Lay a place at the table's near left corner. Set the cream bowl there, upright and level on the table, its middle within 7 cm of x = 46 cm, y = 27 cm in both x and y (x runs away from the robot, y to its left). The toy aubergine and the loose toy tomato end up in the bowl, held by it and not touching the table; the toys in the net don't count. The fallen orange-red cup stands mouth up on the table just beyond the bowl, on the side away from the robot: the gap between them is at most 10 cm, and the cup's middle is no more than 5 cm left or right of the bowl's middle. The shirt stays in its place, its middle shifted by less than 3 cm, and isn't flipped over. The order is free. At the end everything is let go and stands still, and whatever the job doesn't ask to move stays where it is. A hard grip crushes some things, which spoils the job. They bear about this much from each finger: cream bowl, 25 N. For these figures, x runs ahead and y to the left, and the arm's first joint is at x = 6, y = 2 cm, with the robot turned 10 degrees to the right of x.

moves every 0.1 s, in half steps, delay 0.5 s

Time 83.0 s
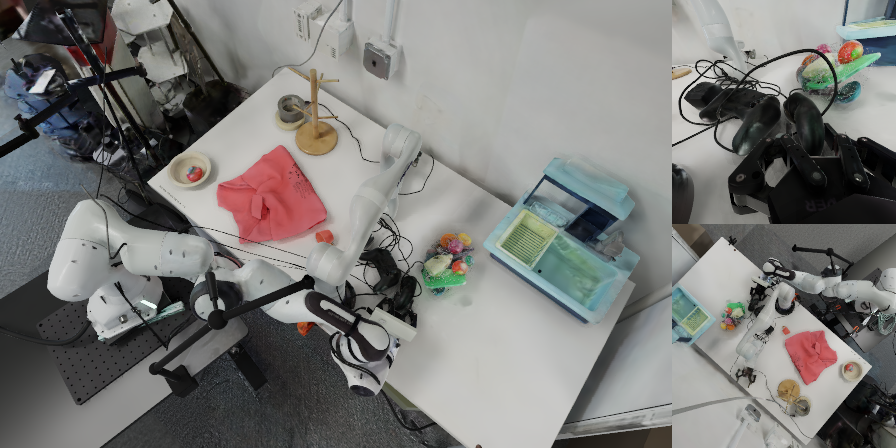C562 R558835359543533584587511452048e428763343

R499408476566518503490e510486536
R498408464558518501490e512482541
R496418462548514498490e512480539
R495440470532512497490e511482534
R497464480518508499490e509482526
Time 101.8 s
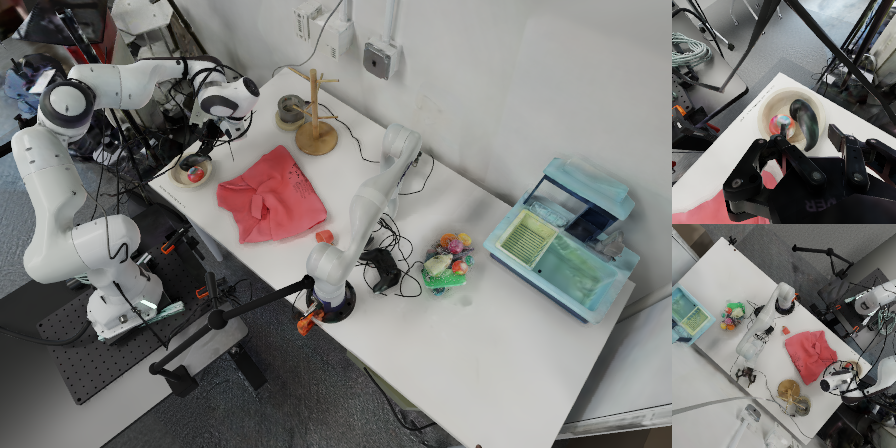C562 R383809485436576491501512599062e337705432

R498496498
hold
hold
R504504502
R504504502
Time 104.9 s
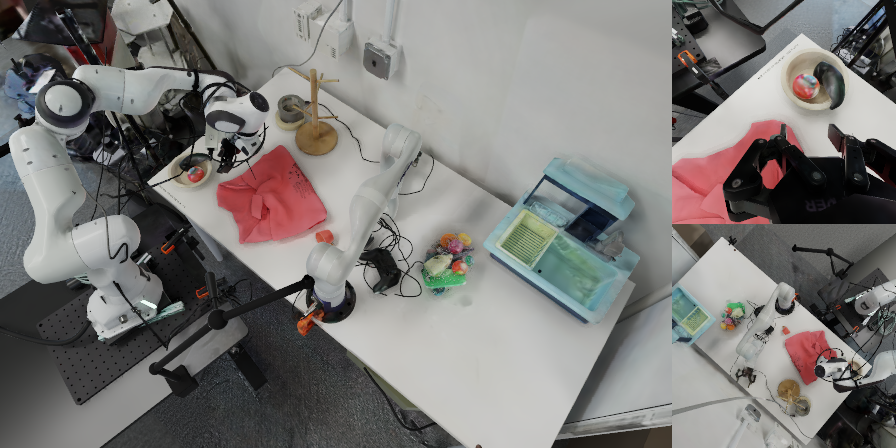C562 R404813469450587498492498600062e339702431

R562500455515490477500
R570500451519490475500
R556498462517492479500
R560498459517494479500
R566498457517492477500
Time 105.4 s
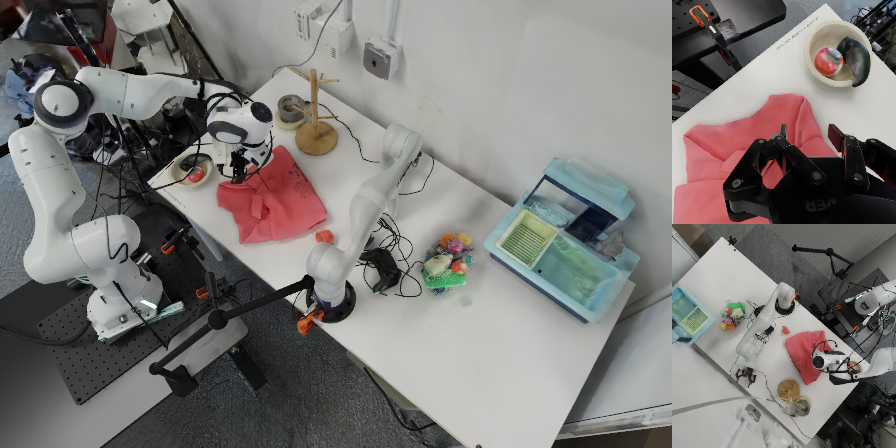C562 R416815460461592501484493598062e339701430

R576500451517490473500
R564498459515492477500
R566498457515492477515
R572496455515492475515
R580496447515490471513
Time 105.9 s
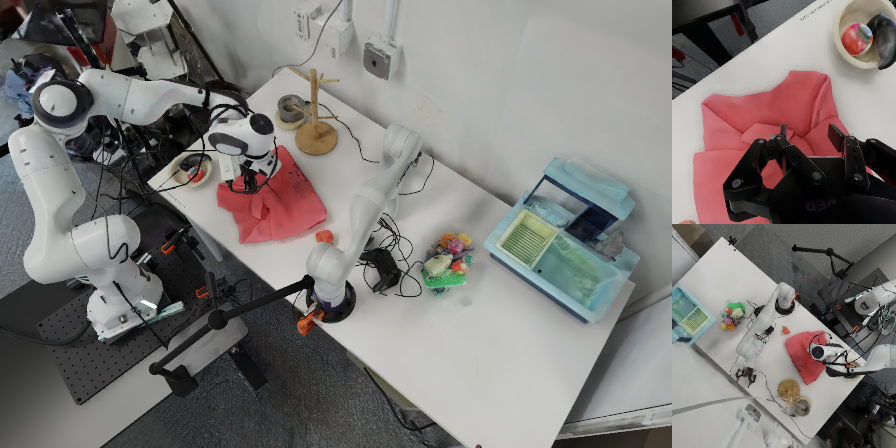C562 R428816451472596506476487596062e339700430

R568496457513492475500
R568494453513492475500
R574494453513492471500
R582492446513490469500
R568492455511492472500
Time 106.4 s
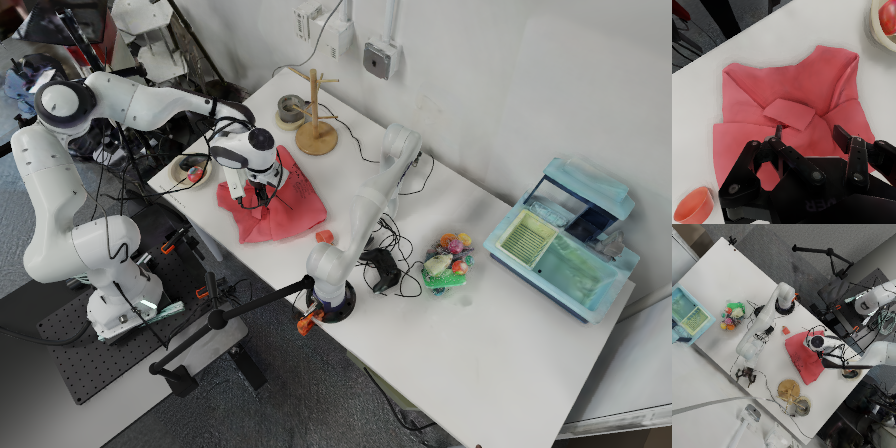C562 R438817443484598511468484593075e341700431

R568492451511492472500
R574490451511492470500
R581492443511490466500
R568492453509492472500
R568494451507492470500
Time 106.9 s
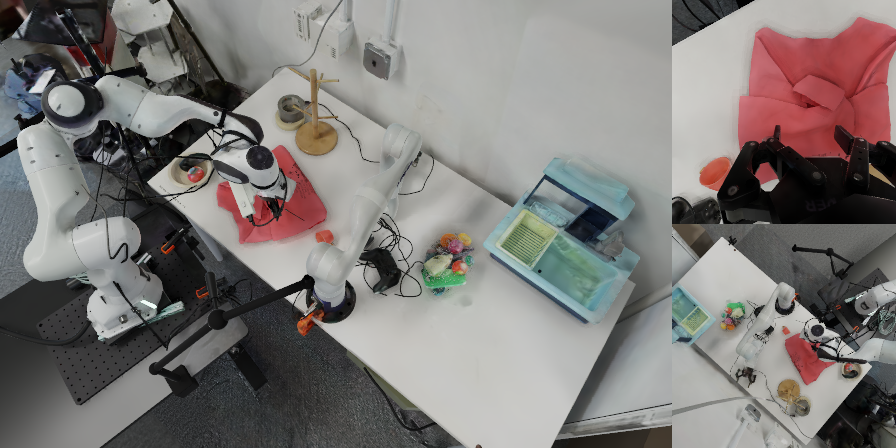C562 R451818433497598517460483590077e345701431

R572494449507490468500
R581494443506490464500
R566494453505492470500
R566494451503494470500
R564492455503492470500
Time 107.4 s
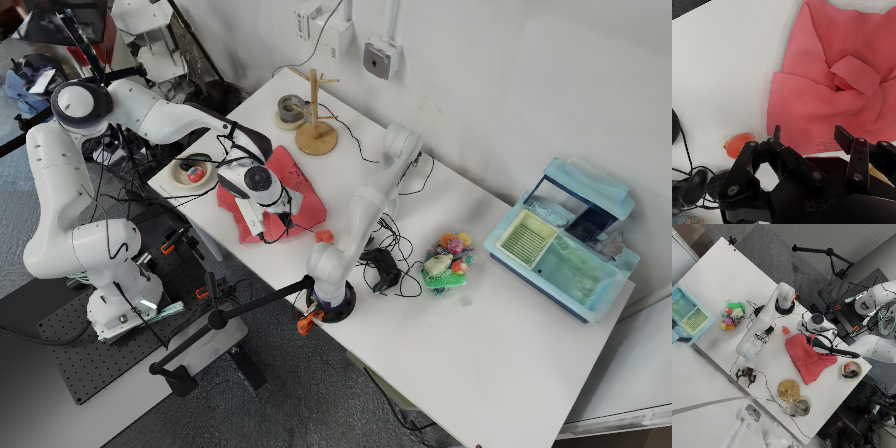C562 R463817423512596524452484586077e351703433

R562490457503492470500
R558490460501494472500
R549490468501496476500
R541490476501496480500
R537490482501496482500
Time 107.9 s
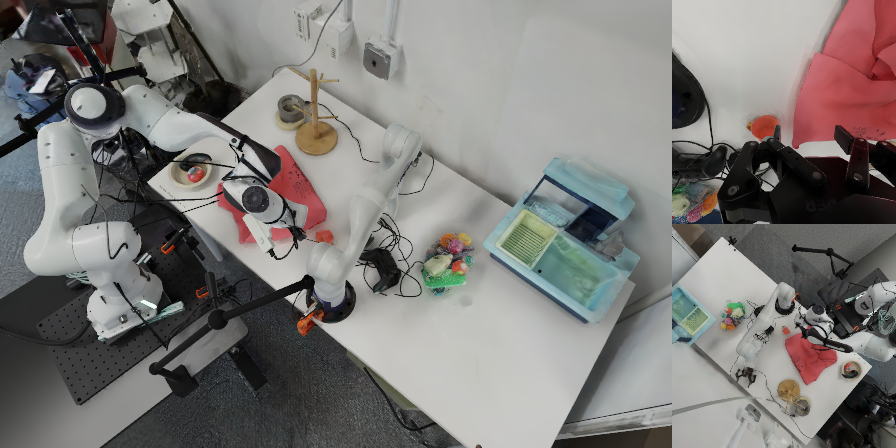C562 R473817414524593528446489583077e357705433

R535490485501496482500
R533490487501498484500
R533490487501498484500
R531488487501498484500
R533488487501498484500
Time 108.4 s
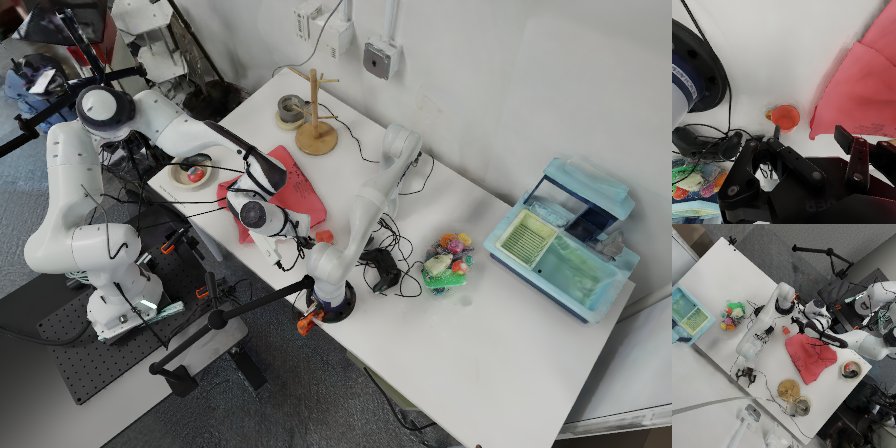C562 R480817408534589530442494581077e361708434

R526488491501498486500
R522490495500498490500
R518490499502498490500
R518488501502498492500
R518488503502498492500
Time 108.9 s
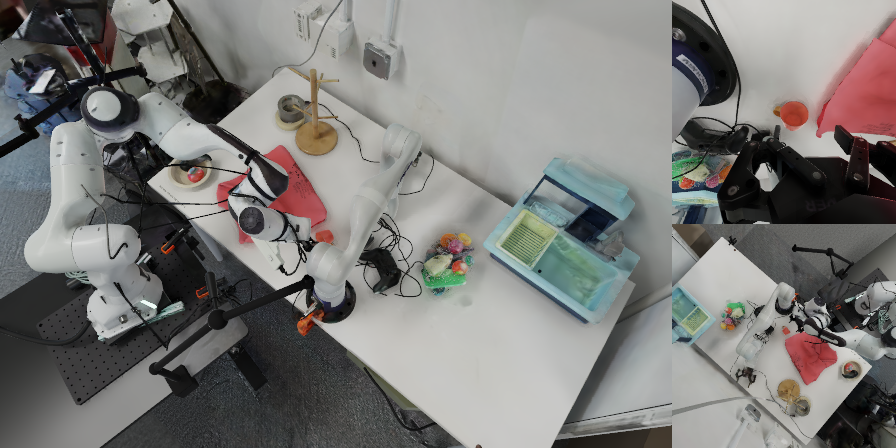C562 R484817405539587531441498581077e363709435

R516488503502498492500
R516490503502498494500
R512492501
R508492500
R504494502
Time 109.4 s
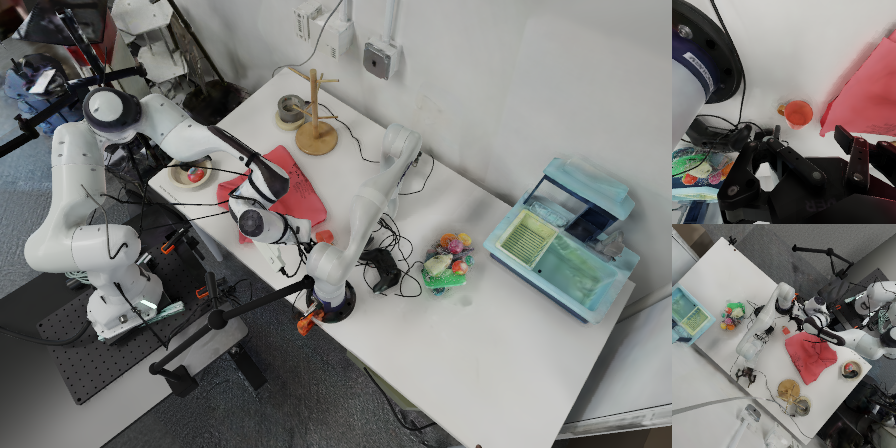C562 R485817404540586531441499580077e364710435

R502494502
hold
hold
hold
hold
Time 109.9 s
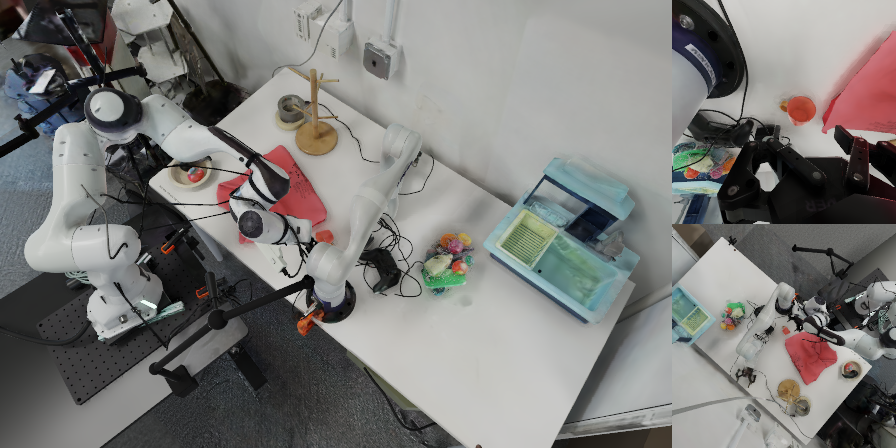C562 R486816404542585531440500580077e364711435

hold
R502520504
R506540506500502500500
R513568513
R521590517
R522582511
R528574509
R532566511494502498500
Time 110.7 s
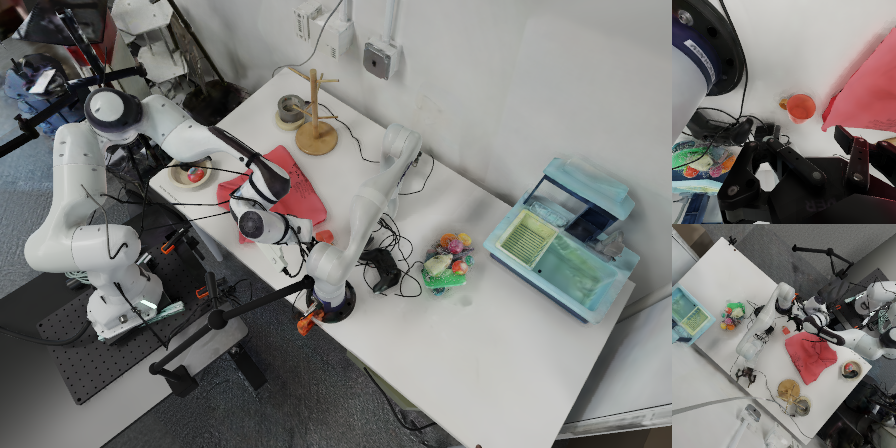C562 R487816404542585532440499580077e365712435

R531556513
R527552513
R520536505
R514524501496506500500
R510512498498506500500
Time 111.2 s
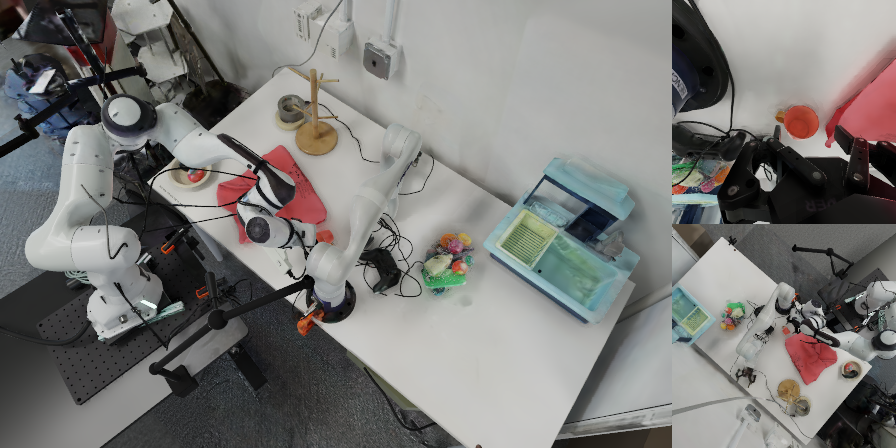C562 R489829408542585533440498580077e369720437

R508508498498506500500
R506506498498506500460
R504506498498506500460
R502506500500506500460
R500506502500504500460
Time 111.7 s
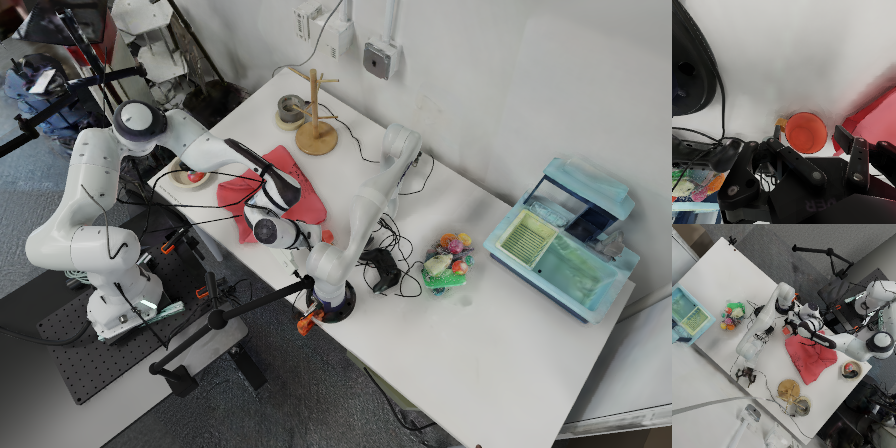C562 R492834410541585533439499579077e371726438

R494508504502502502460
R494508502500502502460
R494508502500502502460
R492508502
R492508502
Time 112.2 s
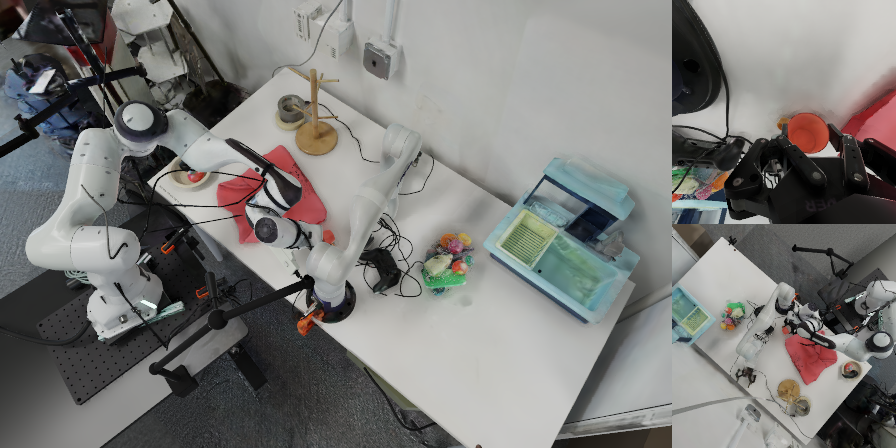C562 R494834409543585531440501580059e372726437

R492508502
R492508502
R490486506
R488464507
R485422513
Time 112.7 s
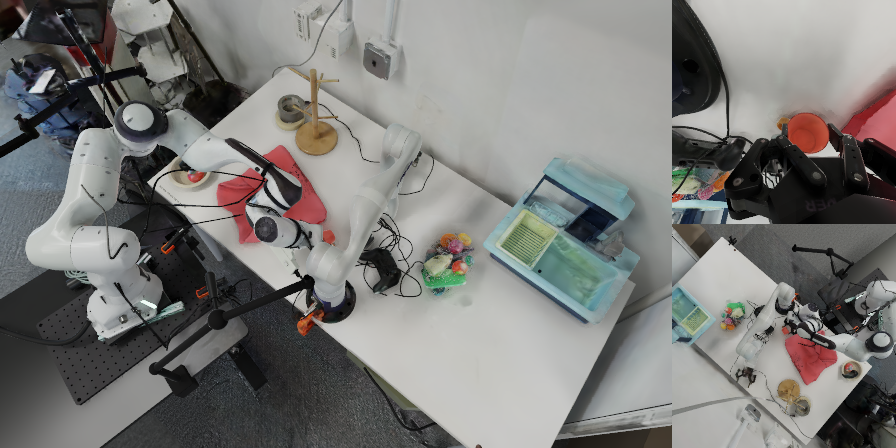C562 R494834409543585531441501581058e371725437

R481380517
R479364517
R473370517
R470412509
R470452501
R472478493
R478488491
R480490493
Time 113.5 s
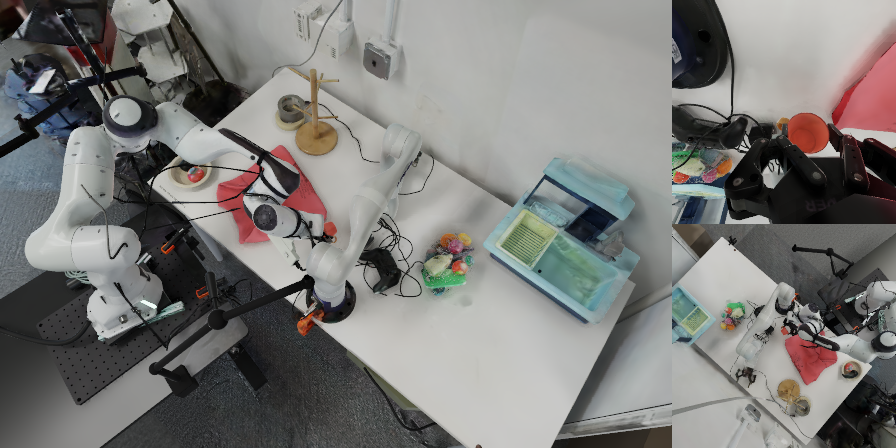C562 R495819412545584530441502581058e367720437

R482488495
R484486499
R488486501
R492490504
R496496502
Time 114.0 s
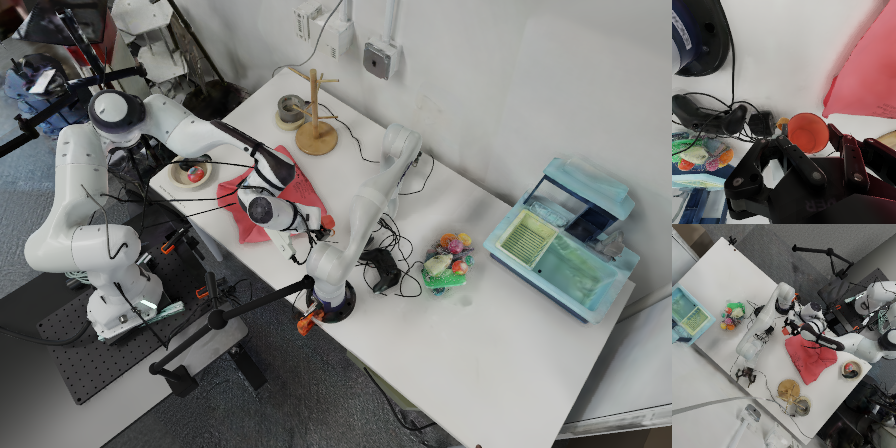C562 R494814413544584531442501581058e364715436

hold
hold
hold
hold
R504502500
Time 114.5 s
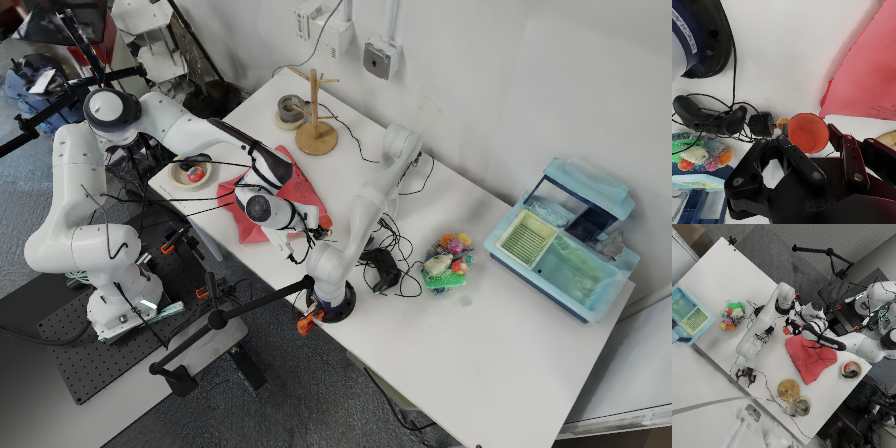C562 R491812412543585530441501581058e363713436

R504502498
R504502498
R504502498
R504502498
R504502498
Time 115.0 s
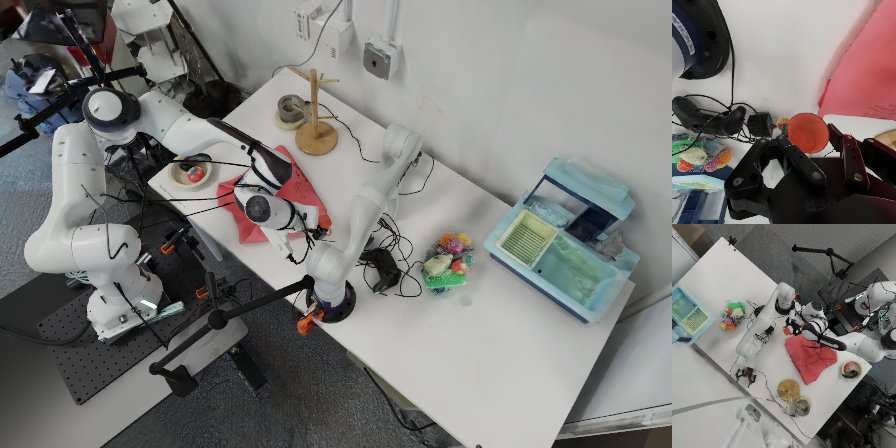C562 R491812412542585531441500581058e362712436

R504502498
R504502500
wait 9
R487494511502504506490
R475488525502508510490
R454480542501514520490
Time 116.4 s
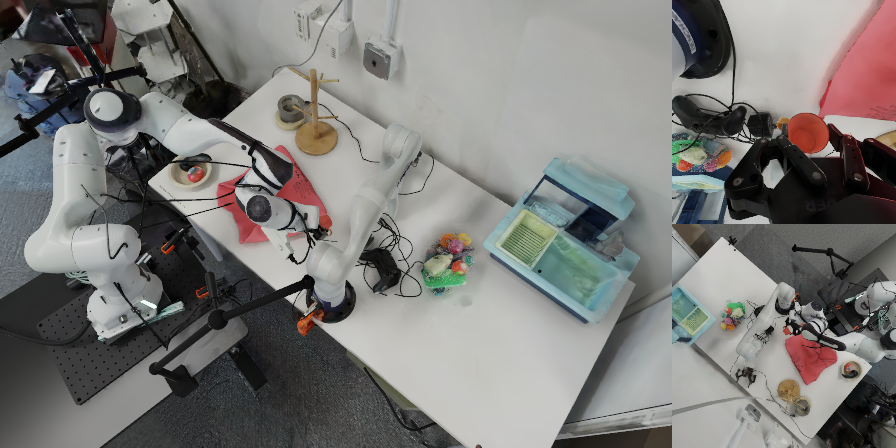C562 R492813412543585530441501581058e362713436

R437470559501518526490
R435466561501518526490
R429464567503520526490
R425464565503522528490
R425468559503522528490
R423472561505524530490
R421476565505524532490
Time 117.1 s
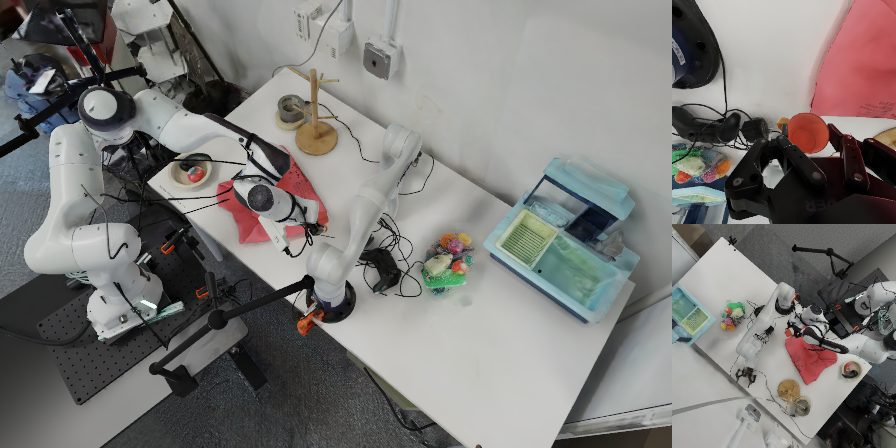C562 R486811418535590527447496585058e358712436

R425478561505522530490
R425482565503522532490
R423486569503524532490
R427488567503522530490
R427492569503522530490
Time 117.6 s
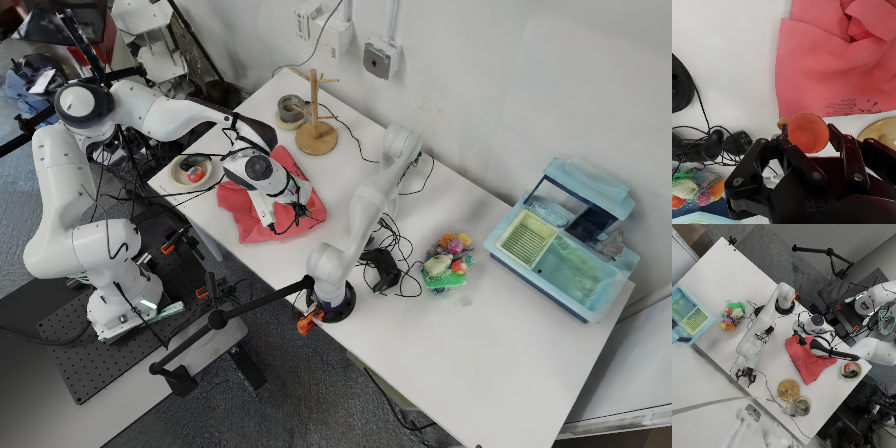C562 R476807429524594523459489590058e349708435

R425494571503524532490
R427496567503522530490
R427498569501524532490
R423500573501524534490
R427502569501522532490
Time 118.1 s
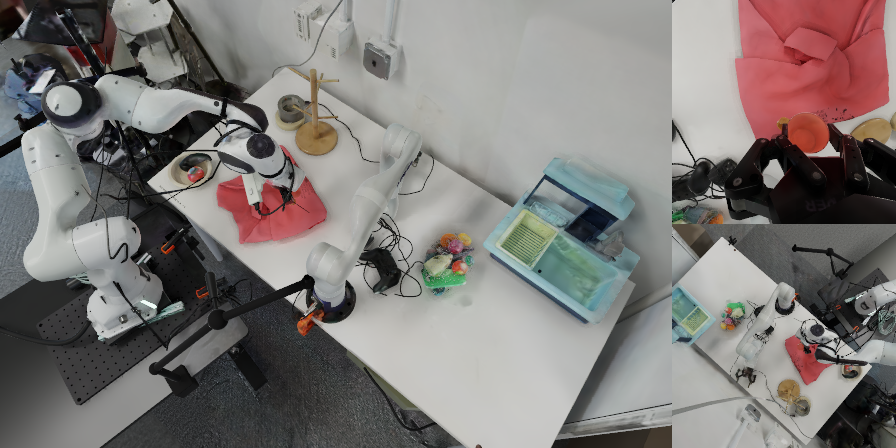C562 R463805440509597521474482595058e344705433

R427502573501522532490
R425502573501522534490
R429502569501522532490
R427500571501522532490
R427500573503524534490
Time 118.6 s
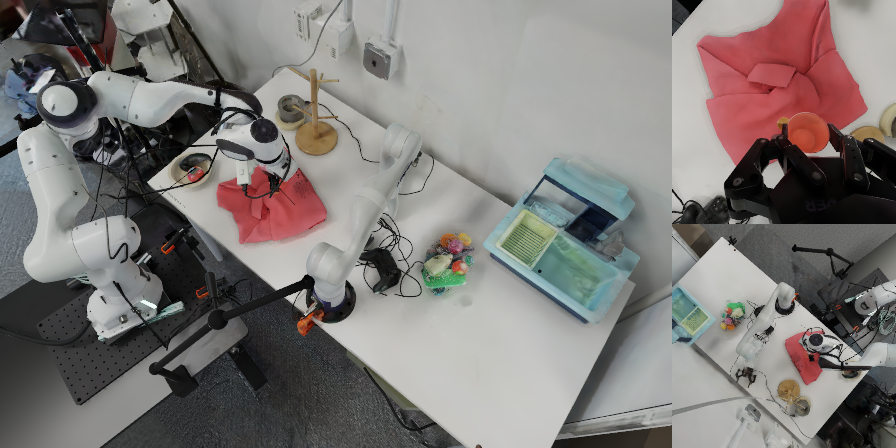C562 R451806454493598521493479597058e341704432

R431498567503522532490
R431498571503522534490
R429496577502524536490
R433496575505522534490
R431496579505524534490
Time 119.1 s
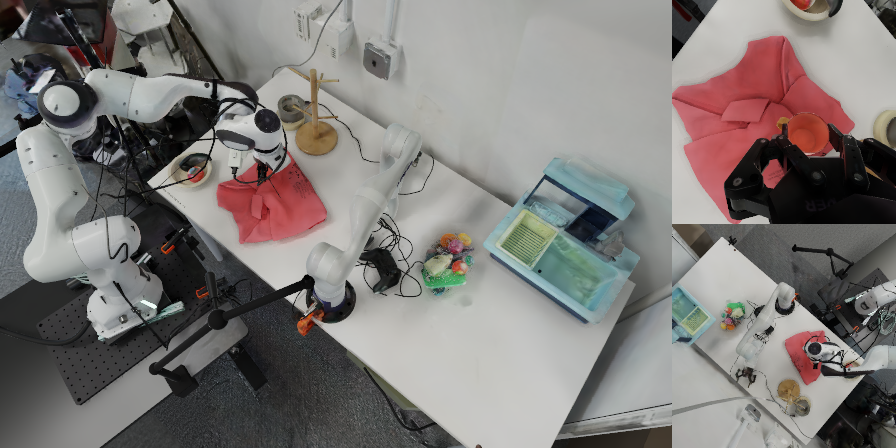C562 R439808465479595522510480597058e342703432

R428496583507526534490
R430494581507526532490
R428494583507526534490
R426492585504526536490
R430492581505524534490
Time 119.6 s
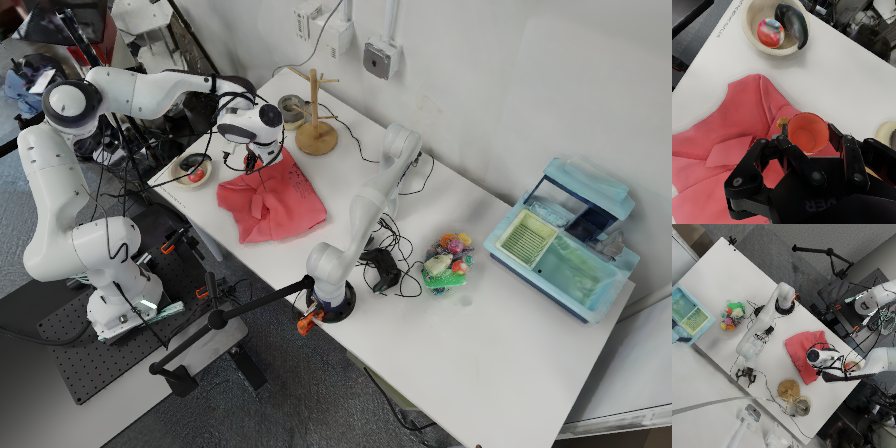C562 R427810476465590524525485596058e344703432

R428494583505524534490
R426496585505526534490
R426496583505526534490
R426508581505522532490
R427518577505520528490
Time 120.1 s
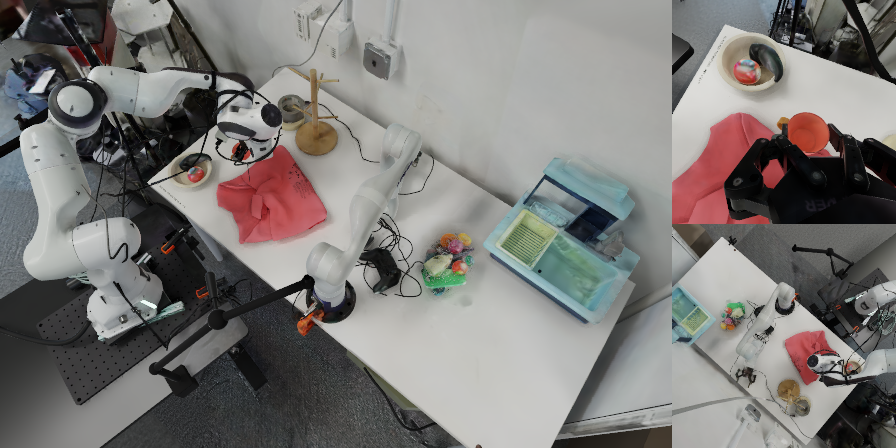C562 R417811487454584529539490591058e345703432

R437520567505518524490
R448538556503514518490
R458558550502510510490
R472552537500508506490
R481560531500506502490
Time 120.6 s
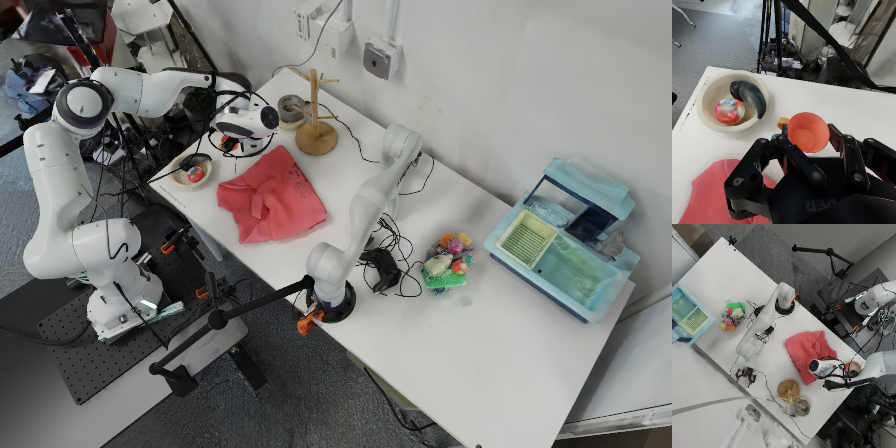C562 R404814501444574537552497585058e347705433

R485562529500506500490
R491558526500506500490
R493554522
R497536518
R499522518
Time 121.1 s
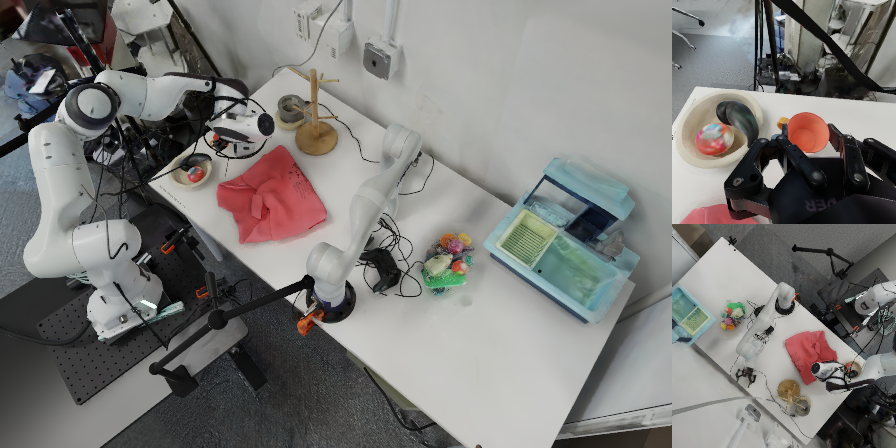C562 R396821507439569539555500584058e348708435

R499510518
R497504518
R497502518504506500519
R495502516502506500519
R495502512502504500519
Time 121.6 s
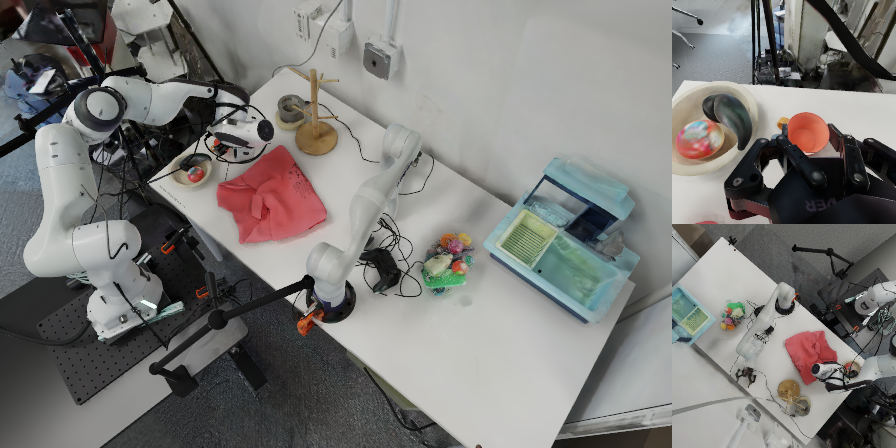C562 R395831508439569539555502583058e348714437

R496500508500502500512
R498498506
R500496502
hold
hold
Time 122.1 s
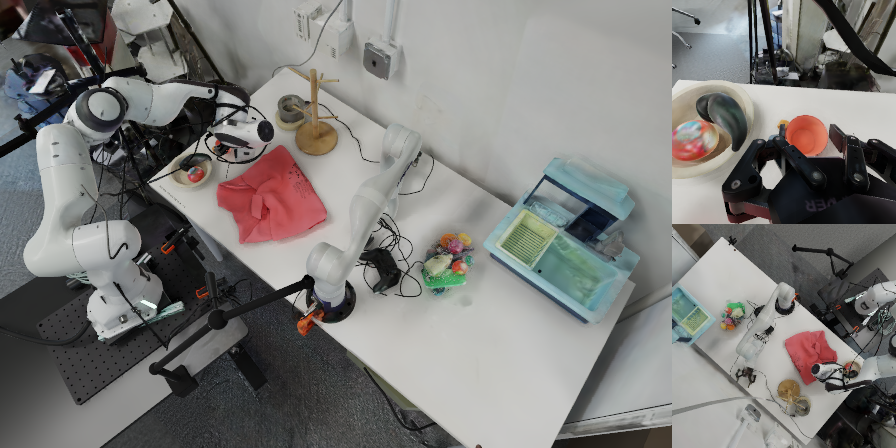C562 R395831509440569540556501583069e349715437

hold
hold
hold
hold
R504478494
